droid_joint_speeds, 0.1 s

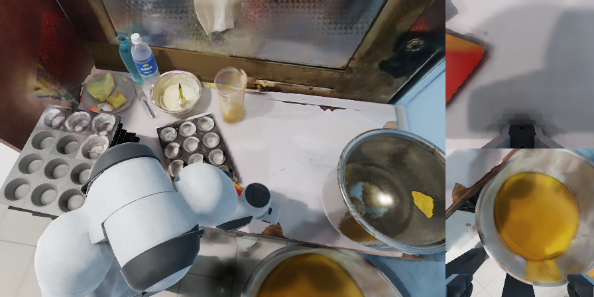R joints 0 -38 1 -159 0 121 45, 330 -216 316, 0 -2 -100, 1 -100 2, 78. L joints -11 30 0 -140 7 171 -4, 461 127 13, 2 2 -100, 53 -85 0, 0. Camera 274 45 966, 26 33 -91, 79 -62 0

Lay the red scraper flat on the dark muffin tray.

[0.00, 0.00, 0.00, 0.00, 0.00, 0.00, 0.00, 0.00, 0.04, -0.02, 0.01, -0.05, -0.26, 0.01, -0.37, 1.00]
